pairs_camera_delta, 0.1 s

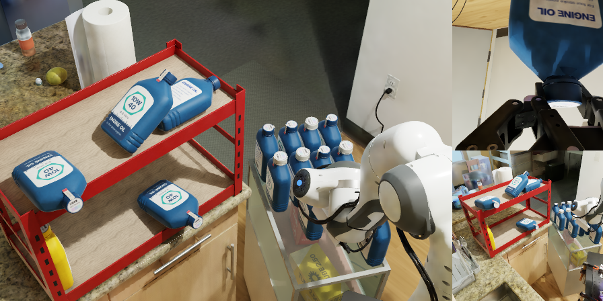R 425 163 1568, 73 25 63, -36 -65 67, 38. Camera 1315, 0 -70 -72

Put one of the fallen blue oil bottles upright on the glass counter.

position x=-1 y=+2 z=+3 rotation rx=+0.3 ry=-0.1 rz=+0.1 grip=-37
